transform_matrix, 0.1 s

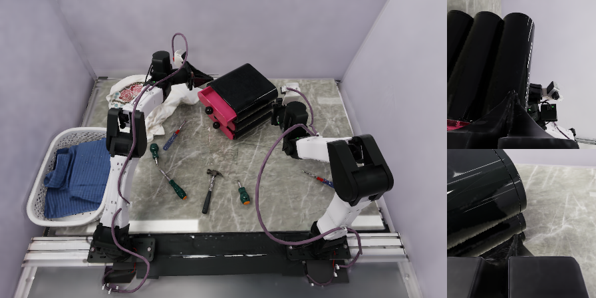R 478 -210 131, 97 10 -23, 10 -99 0, 0. L 593 39 171, 38 -92 -14, 4 -13 99, 0. Camera -123 9 860, 50 -2 -86, -2 -100 2
right matrix: 0.233 0.104 0.967 0.478 0.028 -0.995 0.100 -0.210 0.972 0.004 -0.234 0.131; gripper: 0.000
left matrix: 0.924 0.041 0.380 0.593 0.382 -0.129 -0.915 0.039 0.012 0.991 -0.135 0.171; gripper: 0.000

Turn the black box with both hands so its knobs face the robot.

right matrix: 0.233 0.104 0.967 0.478 0.029 -0.995 0.100 -0.210 0.972 0.004 -0.235 0.131
left matrix: 0.903 0.074 0.423 0.606 0.430 -0.127 -0.894 0.044 -0.013 0.989 -0.147 0.157
